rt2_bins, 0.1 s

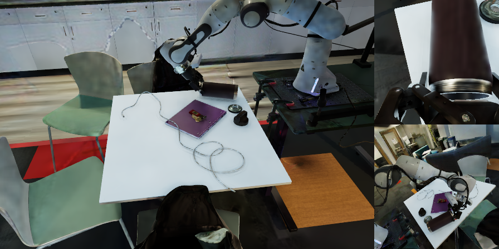R 479 -224 41, -66 24 -71, 34 94 -1, 88. Camera 813 1122 860, -13 -78 -61, -99 17 0

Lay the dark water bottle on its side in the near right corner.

0 130 127 131 128 128 128 0
